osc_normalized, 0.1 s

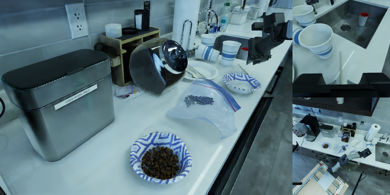R 513 -264 56, 67 -41 -62, -52 -85 0, 28. Camera 13 565 395, 74 -39 -54, -46 -89 0

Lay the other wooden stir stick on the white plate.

[0.008, -0.005, -0.038, 0.004, 0.009, 0.003, 0.25]
